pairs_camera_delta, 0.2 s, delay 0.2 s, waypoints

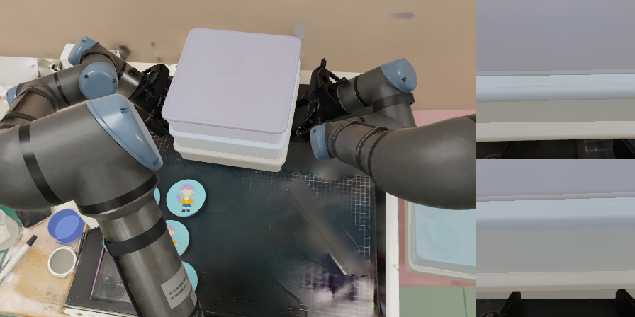R 139 -101 1149, -66 23 72, 21 -86 47, 87. L -135 -97 1169, 70 47 53, -21 86 -47, 87. Camera 987, -8 -50 -86

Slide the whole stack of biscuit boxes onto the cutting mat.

R: position x=+30 y=+7 z=-14 rotation rx=+0.0 ry=+0.1 rz=+0.5 grip=-1 | L: position x=+40 y=+9 z=-13 rotation rx=-0.4 ry=+1.4 rz=-0.5 grip=-1
